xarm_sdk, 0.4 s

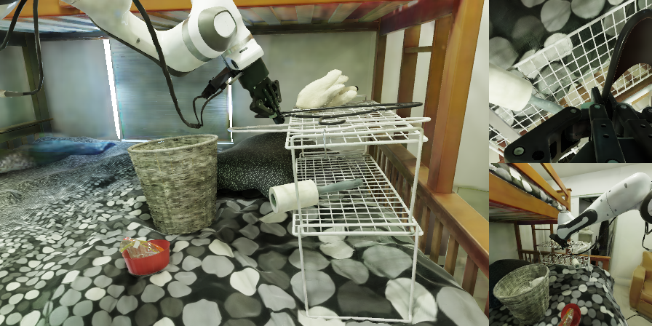R 812 171 351, 49 -17 -85, 83 38 40, 7. Camera 227 -480 506, 56 77 -30, 81 -59 -2
arm.set_servo_cartesian([812.1, 170.9, 350.9, 154.9, 19.3, 105.7])
arm.set_gripper_position(69)

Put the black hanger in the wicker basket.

arm.set_servo_cartesian([790.1, 167.4, 385.6, 155.1, 19.0, 105.9])
arm.set_gripper_position(0)
